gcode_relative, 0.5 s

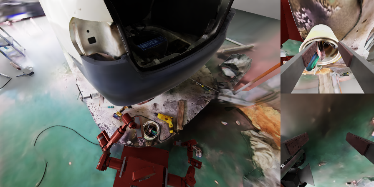R 376 -400 -307, 2 2 -100, 2 -100 -2, 94. L 381 73 186, 20 -23 -95, 93 36 11, 50. Base. Head 28 24. Camera 177 53 1093, 53 12 -84, 22 -98 -1

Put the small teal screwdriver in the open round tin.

T2 G91 G1 X1.5 Y5.1 Z2.7 A1.9 B-1.7 C0.0 S49.7
